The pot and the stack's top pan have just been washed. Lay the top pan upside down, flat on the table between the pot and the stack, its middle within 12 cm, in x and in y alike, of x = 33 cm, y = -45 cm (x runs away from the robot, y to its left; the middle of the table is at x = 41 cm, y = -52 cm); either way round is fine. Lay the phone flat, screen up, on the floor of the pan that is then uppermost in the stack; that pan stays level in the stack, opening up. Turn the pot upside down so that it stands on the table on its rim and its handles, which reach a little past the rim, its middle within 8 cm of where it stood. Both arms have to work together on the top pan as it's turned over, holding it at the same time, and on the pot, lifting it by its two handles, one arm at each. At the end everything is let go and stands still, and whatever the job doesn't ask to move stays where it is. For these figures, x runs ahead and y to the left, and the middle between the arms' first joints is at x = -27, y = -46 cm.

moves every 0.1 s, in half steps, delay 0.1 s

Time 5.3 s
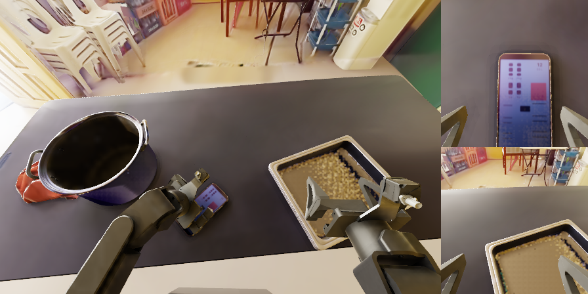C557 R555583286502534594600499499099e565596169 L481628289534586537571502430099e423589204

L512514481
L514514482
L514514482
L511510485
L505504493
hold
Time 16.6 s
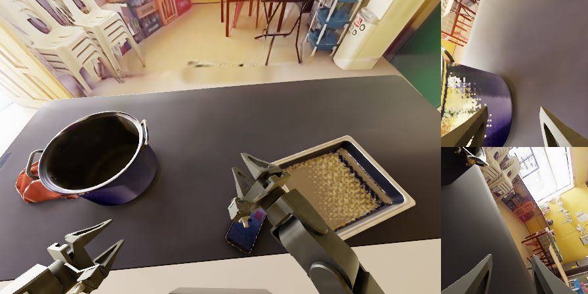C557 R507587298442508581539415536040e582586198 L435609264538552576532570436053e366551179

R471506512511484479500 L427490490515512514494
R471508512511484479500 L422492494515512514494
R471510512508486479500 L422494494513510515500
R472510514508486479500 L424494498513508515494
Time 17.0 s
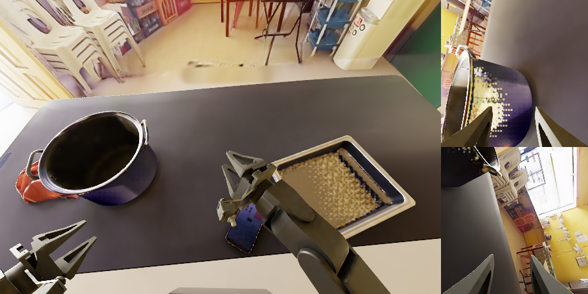C557 R500587300434510575524409533038e582583205 L422604264542545579521580443045e360540177

R469508514511482479500 L425494500513510515494
R471510512510484481500 L426496501513510515500
R471510515508486479500 L423494507515508516500
R467510514510484478500 L424496508513510518500
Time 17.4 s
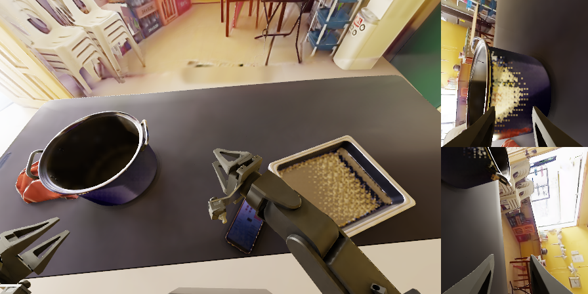C557 R493588302428514568508404528038e581580213 L409600266545539580509587452039e358532176

R465506512510484481500 L426496510512508516500
R465504512511484482500 L424494517513508518500
R461506510510484481500 L426490522516510518500
R458506510508484482500 L426488528515508516500
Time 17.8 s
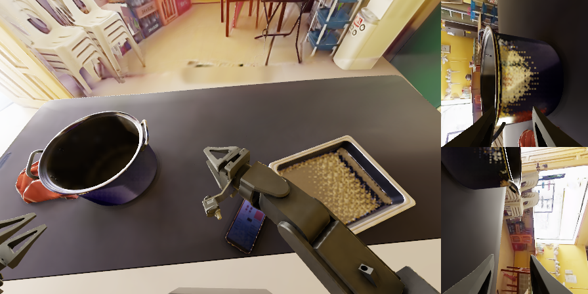C557 R488589303423520561491403520038e580575220 L396599267549537579496592460039e357529176

R457502512511482482500 L427480541516506518500
R460504512511484482500 L429478547517508519500
R460506512508484482500 L433482546517506517500
R458504510510484481500 L437486553515504516500
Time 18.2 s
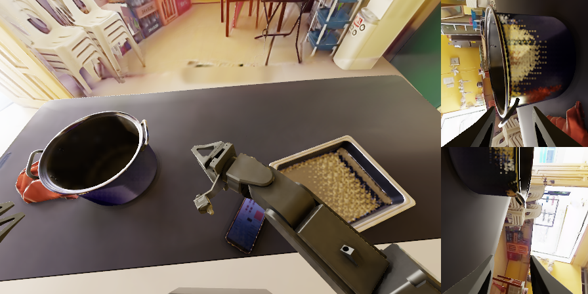C557 R481590305419526553477403512038e577571228 L383595274550535579481594471039e357529178

R460502512512484481500 L447494552510506515500
R461502510510484484500 L453488555512506513500e514540525
R474504507505490490500 L465496536508502509500e510530515
R480502507505492490500 L475496533507498505500
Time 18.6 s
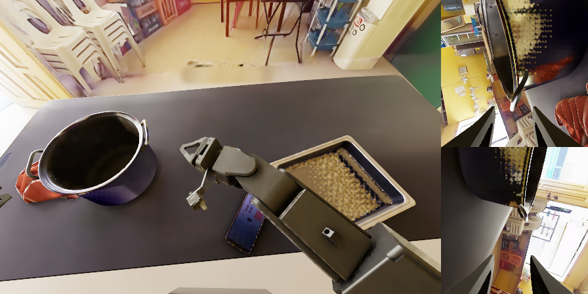C557 R475591307417532547465406503038e573566234 L373592283551535578469593479039e358533182

R480504504505492490500 L484500530504502507500
R477502507505492490500 L487496533505502506500
R478498506505494493500 L491500526504502504500
R483498505505494493500 L495508518501502504500
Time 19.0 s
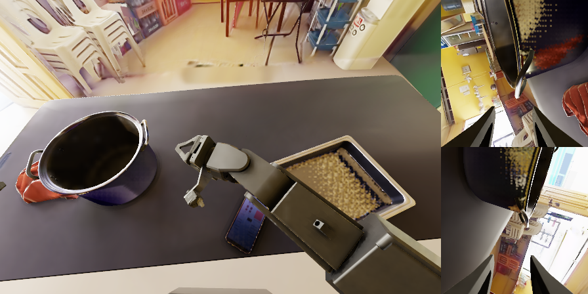C557 R472592308417535544460408498038e571564237 L368590288550535579464592483039e360536185

R487500503503494495500 L499508517501502501500
R486500505503496495500 L500508516501504501500
R484498503504496496500 L502508514501504501500
R484498500504496496500 L500506516501502504500
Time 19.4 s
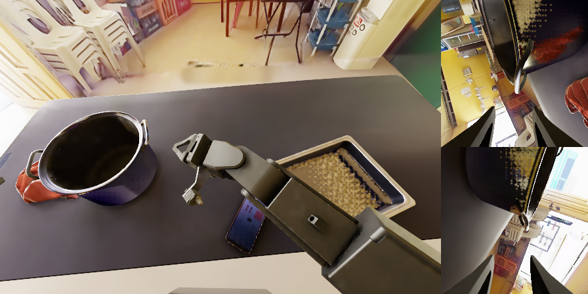C557 R470592308417537542457410495038e569563239 L366590291550535579462591484039e361537188

R486500502502496496500 L502508514
R489498502 L508506509
R491496502 L511510504
R493498501 L514510501
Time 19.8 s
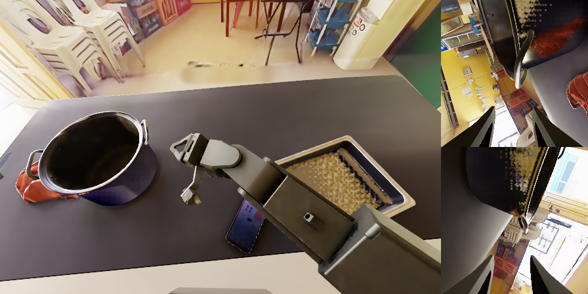C557 R469592308417538541456410494038e568562240 L364589293550536579460590485039e361538190

R493498501 L513510502
R493498501 L513510499
R494496500 L513510499
R497498500 L511508501
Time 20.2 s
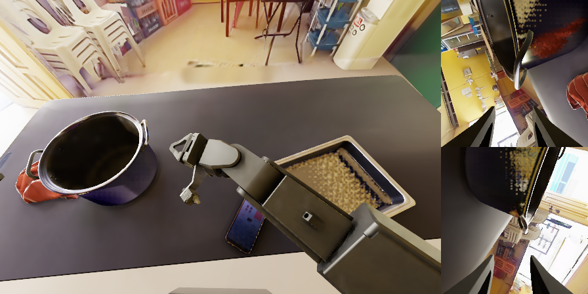C557 R469592308417538541456411494038e568562240 L365590293550536579460590485039e361538190

L508506501
L506504500
hold
hold
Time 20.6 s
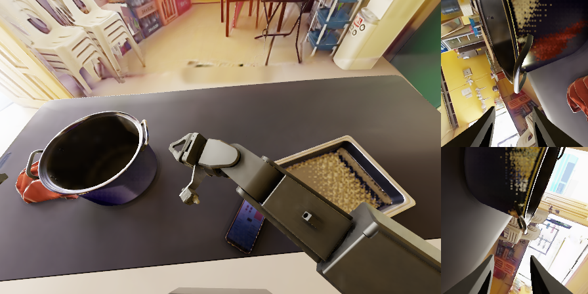C557 R468592308417538541456411493038e568562241 L366591293550536579460590485039e362539190

hold
L517512522500496500500
L533524543500492500500
L538518543
L529512539
L510512539
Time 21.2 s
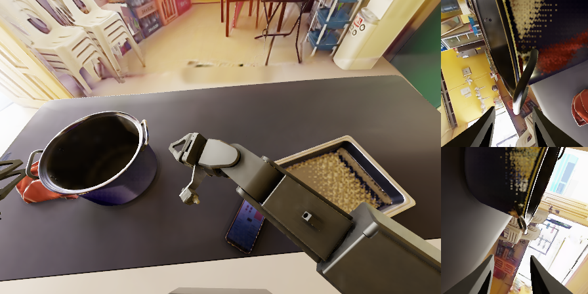C557 R468592308417538541456411493038e568562241 L373595299550536579460590484039e365543194

L501506534
L506506522
L498504507500496500487
L490498504500496500487
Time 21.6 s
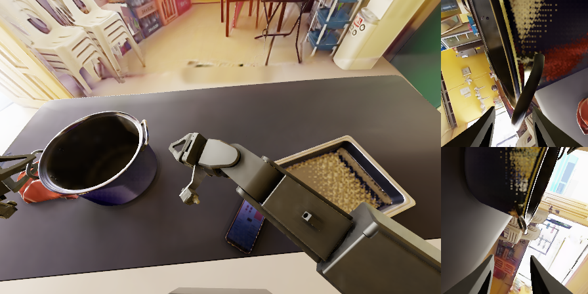C557 R468592308417538541456411493038e568562241 L375597304549535580461590484036e367545199

L494494502500500500493
L494494502
L493494504
L493494504
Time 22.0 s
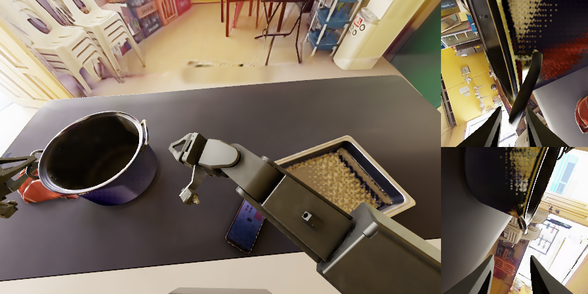C557 R468592308417538541456411493038e568562241 L374597304548536580461590483025e367545199

L494494502501498501474
L496496501500498500474
L499498499500500500487
L503496500503500500492
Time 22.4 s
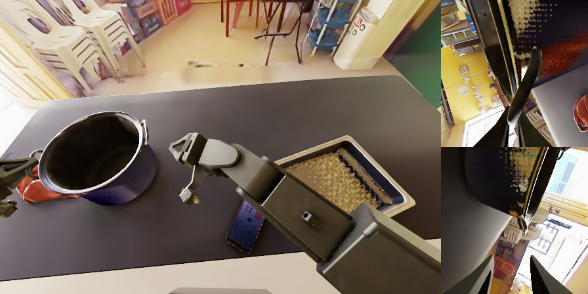C557 R468592308417538541456411493038e568562241 L374597304547536580461590482008e367545199

L500496500503500500492
L501498499501500499492
L511498498500508500492
L522500494500514500492
L527498495500516500492
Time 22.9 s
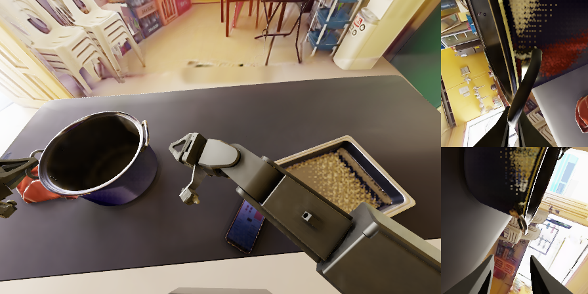C557 R468592308417538541456411493038e568562241 L375597304550536579460590484008e367545199

L528498499501516501492
L530498500501516501492
L530500503501514499492
L525500504501512499492
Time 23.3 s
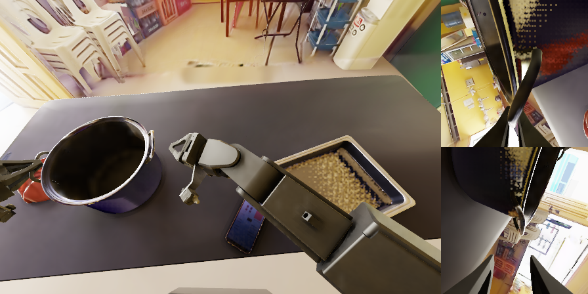C557 R468592308417538541456411493038e568562241 L379597302557536573458590488008e368545200

L521498506500510500492
L520500504500508500492
L523500501500510500492
L523498501501510499492
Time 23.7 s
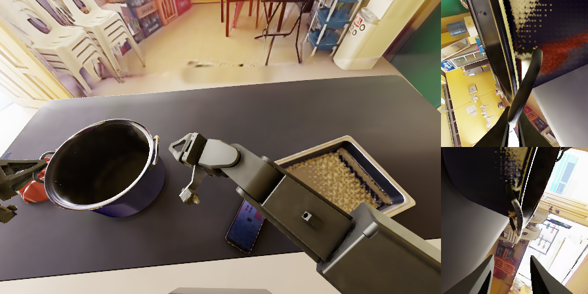C557 R468592308417538541456411493038e568562241 L382597302562536570458590491008e369546201

L518498503501506499492
L510498505
L508500503
L507500505
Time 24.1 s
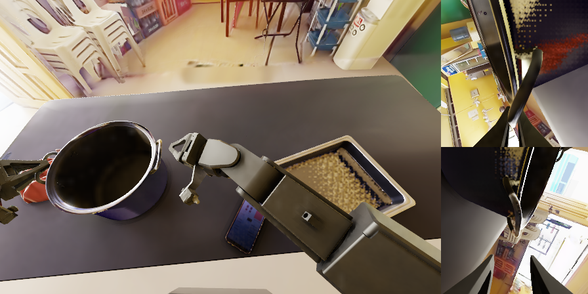C557 R468592308417538541456411493038e568562241 L384597302564536568458590492008e369546202

L508500503
L507500505
L507500505
L507498505
L507498502
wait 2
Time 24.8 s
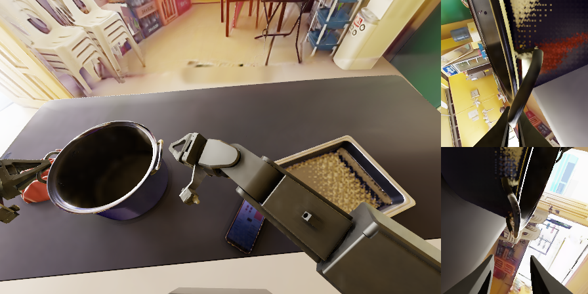C557 R468592308417538541456411493038e567562241 L385597302565535567458591492008e369546203

R473508503500504500500
R443518505500508500500
R441518496
R452520500
R469528517
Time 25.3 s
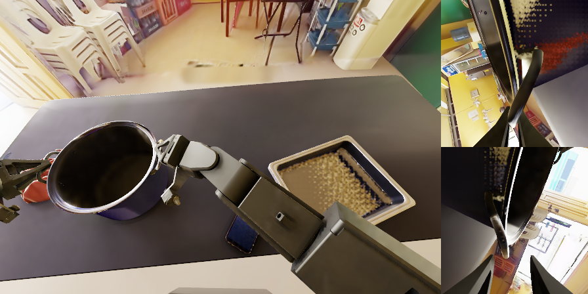C557 R458593308417537543457410494038e559563242 L385597302565536568458591492008e369546203

R485528522499504496500
R484512512
R494500505500502500488
R502500506500502500488
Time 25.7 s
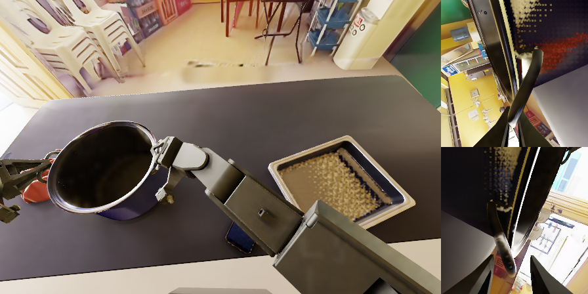C557 R454597310418538543455411495035e553563243 L385597302565536568458591492008e369546203

R504500504500500500494
R504500504
R504500504
R503496503
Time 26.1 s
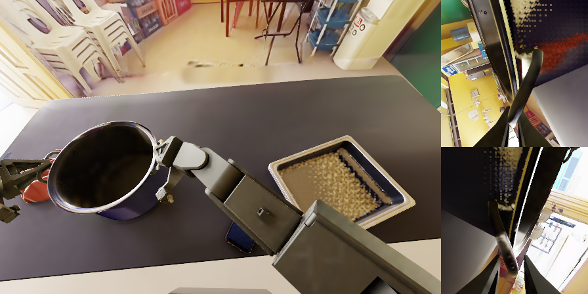C557 R455597311419539544455411495025e553562243 L385597302565536568458591492008e369546203

R501498501500500500475
R501498501501500501475
R501500501500500500488
R501498501500500500492
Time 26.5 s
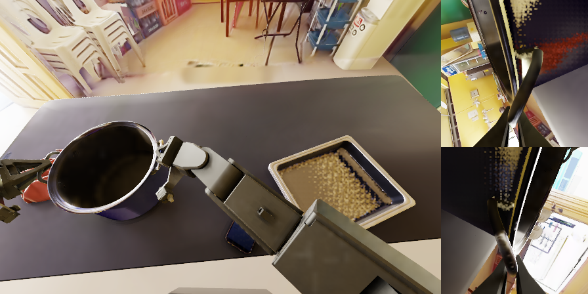C557 R455597311419539544455411495009e553562243 L385597302565536567458590492008e369546202

R501498501501500501492
R500496500501500501492
R504476499500500503492 L503478497499502499492
R509456498498498504492 L507456496499504496492
R520434490493492517492 L527438492500510484493
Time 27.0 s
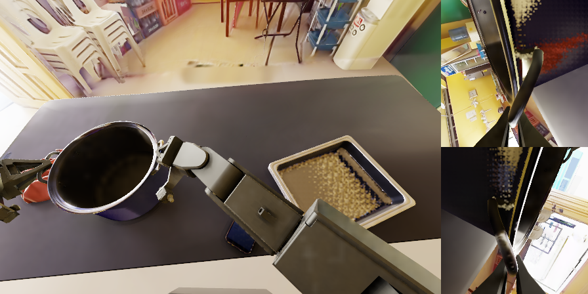C557 R455597311419539543455411496009e554562243 L385597302565537567458590490008e369546202

R533418489493488528492 L542426490500514473493
R547422496495490531493 L556428488503516470492
R553436496492490531493 L562434485505518469492
R550446490490490531493 L561442481503520468492
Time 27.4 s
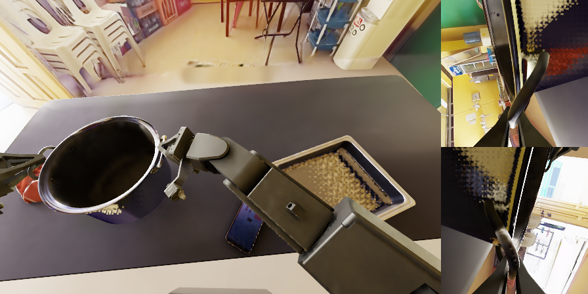C557 R461586307410529532469405499008e563562242 L392586300574528562473596490008e367543200

R550450490491490532493 L559446480503520468492
R550452490491492532493 L560440484505518466492
R554454495490492531493 L562436485506518468492
R553450490492490534493 L566436487508518466492
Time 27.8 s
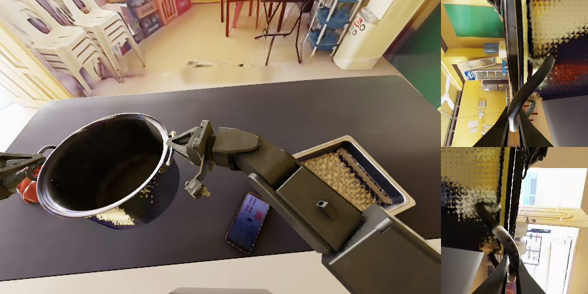C557 R469577304403512522488401504009e570563238 L401579296584512553492599490009e367544198

R550448490494492532492 L566440484506516465491
R549452489494492532492 L568440483508516464492
R548454484494490532492 L569438482509520465492
R549454486494490532491 L568438483509518465492
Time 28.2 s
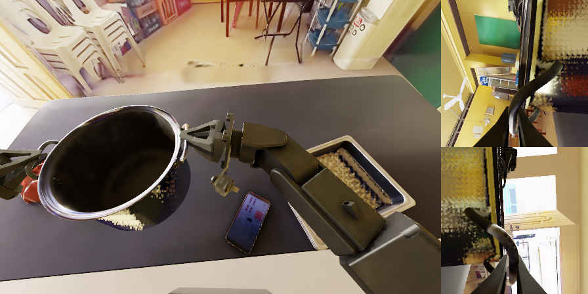C557 R479568302401492513509401508010e575565235 L410571293589494546512599491009e368547197

R549454486494490532491 L565436483511516464492
R546454483495490534491 L564436478514516464492
R548460482495490534491 L562436480514516464493
R548460482497490532490 L561436478514516464493
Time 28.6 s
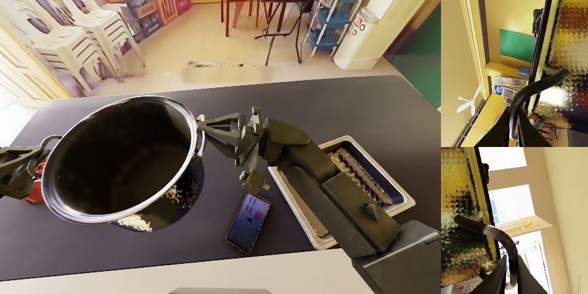C557 R489558299405470506530406513011e578567232 L421562290589473537532595493008e370552198

R547460480497490532490 L561434478514516464493
R547460480497490532490 L558436478514514464493
R545462479498490531490 L558436478515514463493
R545460476499490533490 L557438477516512464493
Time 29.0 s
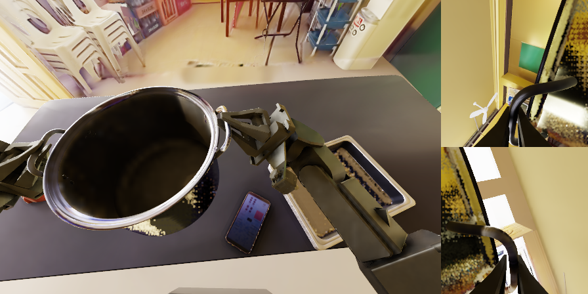C557 R499550297413450500549415517011e580569228 L431553287583452528551586495008e375558199

R545454476501490534490 L555440478516510464493
R522470480503494521490 L535460485511508477493
R501486486502496509490 L515478492506504489493
R491496487 L500486497
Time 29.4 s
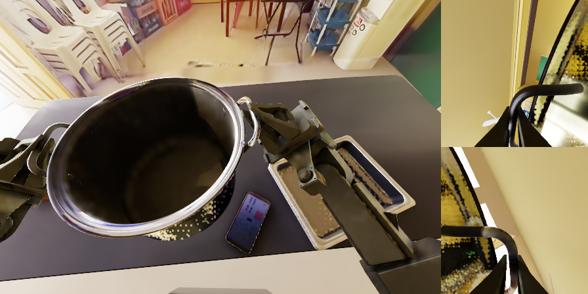C557 R508543295423436497562424518011e581571226 L439546284575437520564576498007e380564200

R489496488 L499486499
R489496488 L499486499
R489496488 L499486499
R491498490 L501488499
R492500491 L501492499
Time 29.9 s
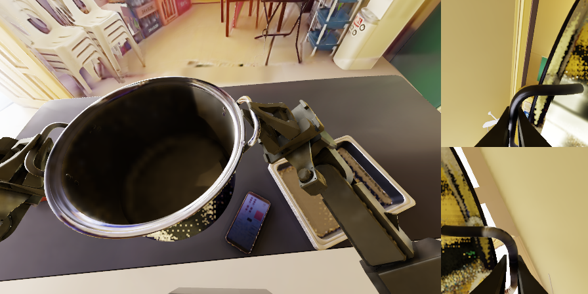C557 R508543294423436497563424518011e581571226 L439545284575436519565576498007e380564200

R491502492 L501496501
R492502494
R492502494
R492504499485494498490 L501500499483496496493
R491506505466490495490 L503502497468492494493
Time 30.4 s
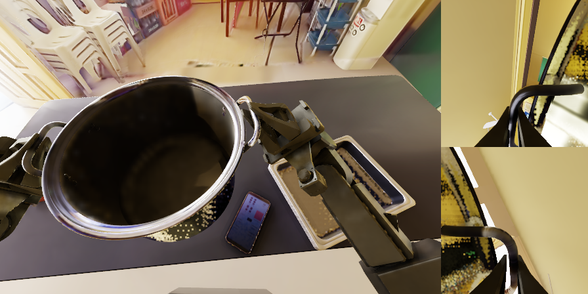C557 R507543295424436498563425520011e581571225 L439544284574435521566575497007e380564199

R493506501464488492490 L507506486465494496493
R492504499466488492490 L507506483465496496493
R491500502466486492490 L505504485465494496493
R491500502466486492490 L507506483463494495493
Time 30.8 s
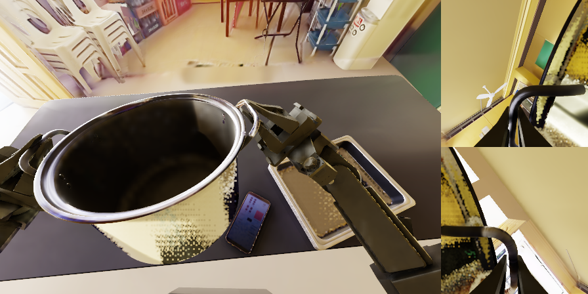C557 R507545298421440512559432543011e584570224 L439545284568439542571568483008e376563193

R492500499467486489490 L507506483465496494493
R490496501468486488490 L507506483465496494493
R491492502469486490490 L505506485465494494493
R490490504469486490490 L507504483466494492493
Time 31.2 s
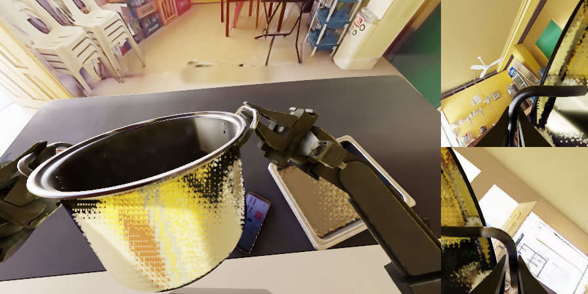C557 R507548301417449523552444565011e588569224 L440546283561449561577556470008e373561186

R490490504469486490490 L507506483465494494493
R491488505471488488490 L507508483465494494493
R491488505470488487490 L508506482466496492493
R493488507470488487490 L510508484467496489493
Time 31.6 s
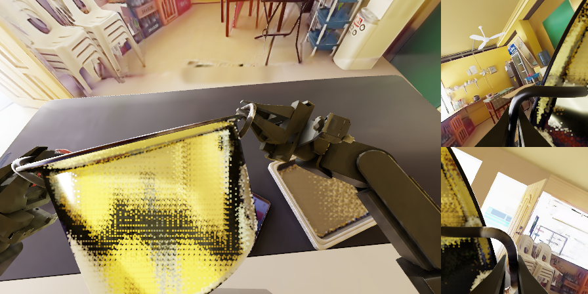C557 R506549303412463529543461581011e590566225 L440547281552463577584540463007e371559181

R495488510470488487490 L511510482467496489493e501504477
R494488511470488487490 L511510482465496491493e503508479
R495488512470488487490 L511508485467496489493
R499492514471490485490 L514512485467496487493
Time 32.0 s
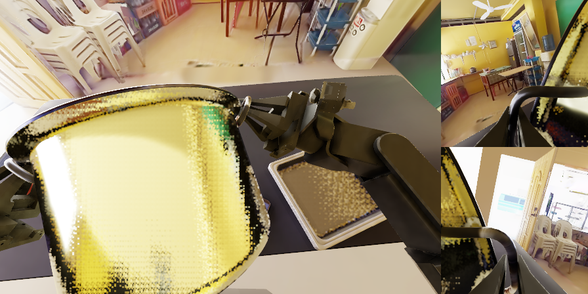C557 R505550305407479530534480592012e591562228 L440547280544480587589523460007e370559178

R498496513471490485490 L514520485465496485493
R496500514470492484490 L511522485464496484493
R491514508470496484490 L502536490464502484493
R487524503470500484490 L492546494465506485493
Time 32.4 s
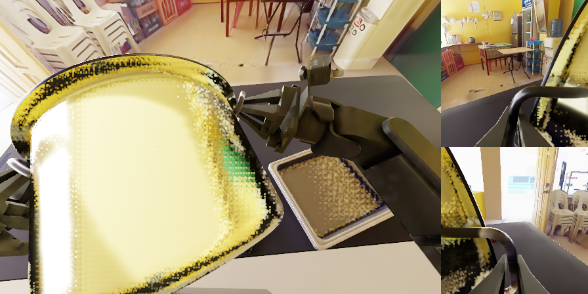C557 R503553307404496528528501596012e591558232 L440550279538498592592501462007e371560177

R480542496467504484490 L480564499465508488493
R475552490468506485490 L473572503465510488493
R471558485468506485490 L467580505462510491493
R468566482465506485490 L461586505461510492493
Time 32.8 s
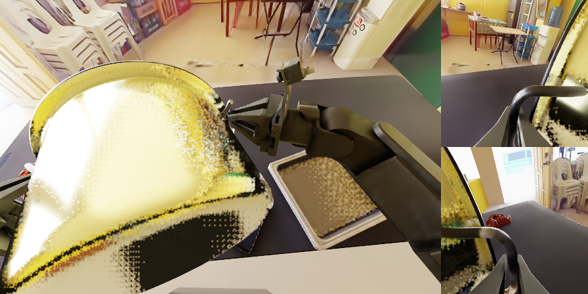C557 R500562306406514530532521592012e590557232 L437560279544514589589479459007e369558175

R464560484465504488490 L458584507461508492493
R463558482464504489490 L454582509461508492493e492488499
R463558485465506488490 L454582509462508493493e496492504
R463552485467506489490 L452578513464506492493
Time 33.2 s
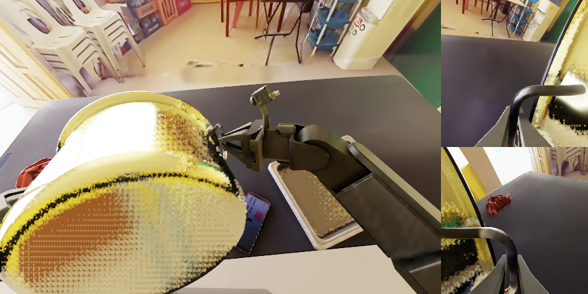C557 R496577303410532528540540582011e588561231 L431574279552533579583460461007e367555175

R463550485465506491490 L454574514464506492493
R462550488465506494490 L455572516464506492493
R461552486465506494490 L454576514462506493493
R461554489462508493490 L452578513462506493493
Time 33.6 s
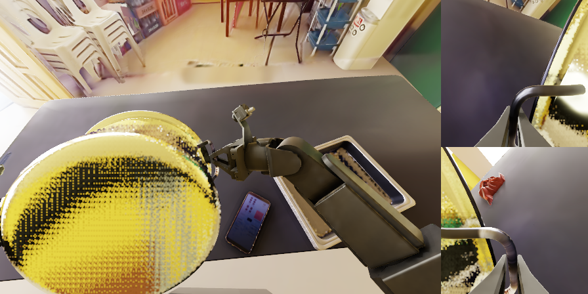C557 R491590300415547523549556567011e582565231 L424587281560547565577444470007e367554178

R462554491462508493490 L452578513461506495493
R464554492463508495490 L455578513461506495493
R466556492462508493490 L460580512462506493493
R466558492462508493490 L458584510461506492493
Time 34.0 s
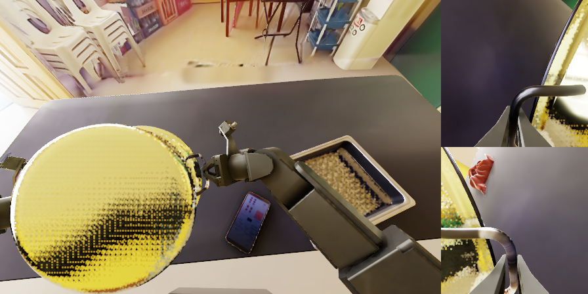C557 R484603297419557513556568547011e574569232 L416599282566558547572433482007e368554185

R465558496468512497490 L458584507463502495493
R465562496470514497490 L461584505466498495493
R472550498476512500490 L469572498473496494493
R471550504486516502490 L472574495482490495493
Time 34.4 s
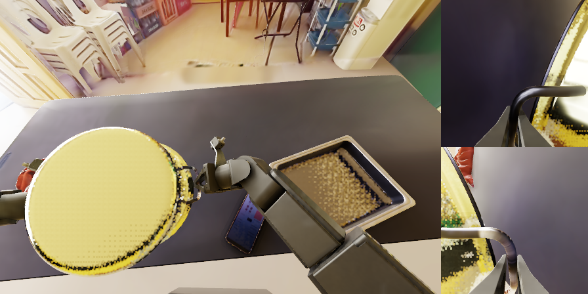C557 R478616294422563504562574528011e565572232 L410613283570564532569427496007e372557193

R471552510493522504490 L472576493485484495493
R471554507496524504490 L471580488485482495493
R478534509497520505490 L479566489489486496493e521526503
R484520515498512504490 L485558489492488497493e522526504
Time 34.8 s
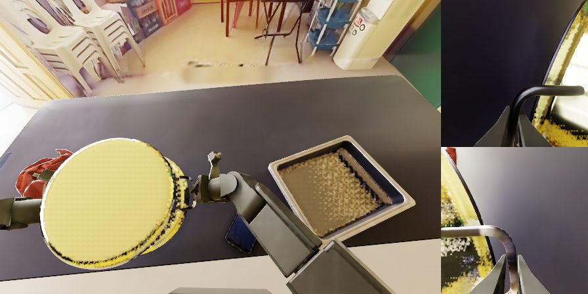C557 R474629292424564510564575516012e558575230 L405624282569565531567426507008e375560196

R486516518501508504490 L489552491496492498493
R485516516501508504490 L489552488494494500493
R489508515501508504490 L491544487493496501493
R492500515501506504490 L495536491494498500493
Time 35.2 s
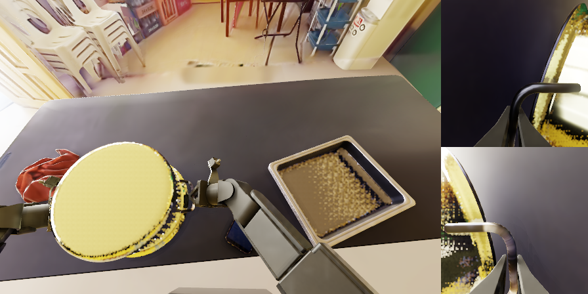C557 R472635291424564512565575513011e555577229 L403631281569565533565425512008e378563197

R493496519501504504490 L498532494
R494490521501504504490 L497526497
R494490521503504503490 L497522497
R494488524504504504490 L497520500
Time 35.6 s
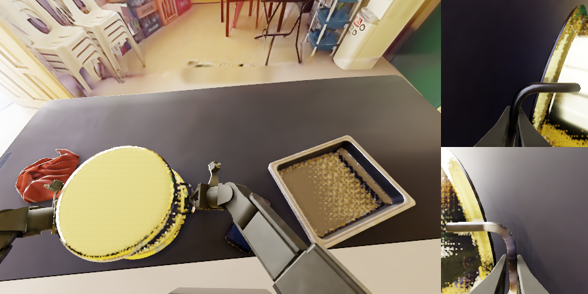C557 R472639291424564512565575512011e553577229 L403634280569564533564424513007e380565198

R494488524503504503490 L497520500
R496492522 L499522499
R496498522 L499526496
R496500520 L500524494
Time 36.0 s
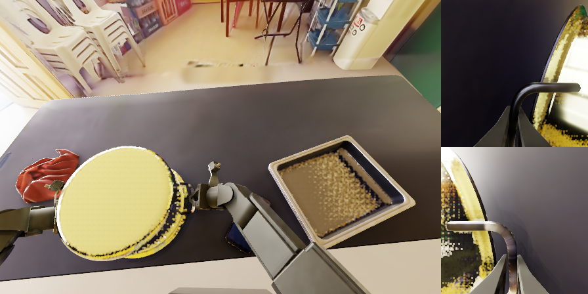C557 R472639291423563513564576513011e553577229 L403636281569564534564424513007e381565199

R500500500500500500490 L500500500500500500493
R500500500500500500490 L500500500
R499486501
R501486504 L502502496
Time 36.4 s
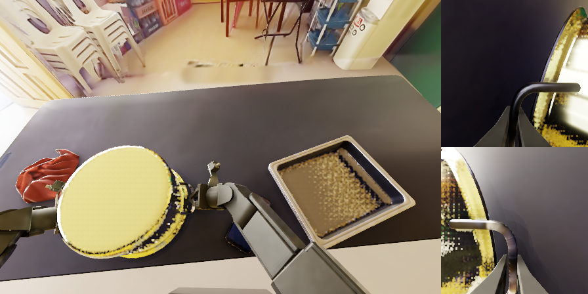C557 R472639291423563513564575514010e553577229 L403637281569564535564424514007e381565200

R500486506 L502504496
R499488508 L502504496
R499488508 L502504496
R499488508 L502504496
R498484510501500501514 L502504496
R495482510501500501506 L502504496
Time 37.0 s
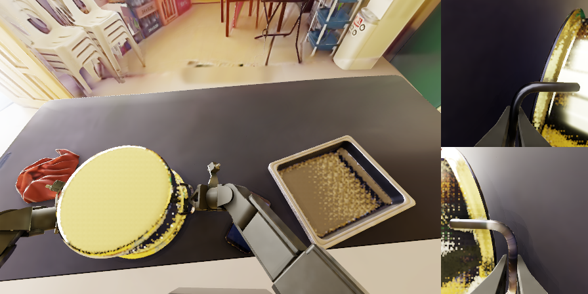C557 R472639290424563513565575514010e553578228 L403636281569564535564424514007e381565200

R495482507 L502504496
R498488507 L500504497
R499488508 L500504497
R499488508 L500504497
